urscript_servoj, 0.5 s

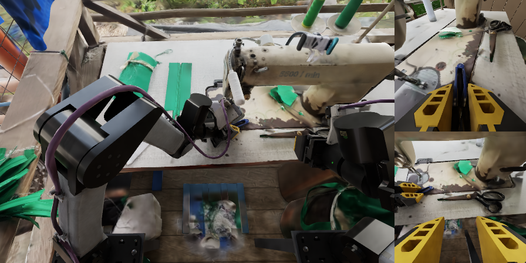R joints 31 45 31 -37 23 25, 227 -229 129, 69 -3 -72, -5 -100 0, 49. L joints -38 123 51 41 26 15, 340 -66 11, 34 -82 -46, -92 -38 0, 21. Camera 28 53 566, 47 -1 -88, -1 -100 0
servoj([0.5352, 0.7768, 0.5389, -0.6516, 0.3934, 0.4367]) # right
rq_move(121) # right
servoj([-0.6578, 2.1494, 0.8861, 0.7207, 0.4541, 0.2607]) # left
rq_move(197) # left

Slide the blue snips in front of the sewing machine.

rq_move(117) # right
servoj([-0.6585, 2.1825, 0.8962, 0.7445, 0.4632, 0.2610]) # left
rq_move(255) # left
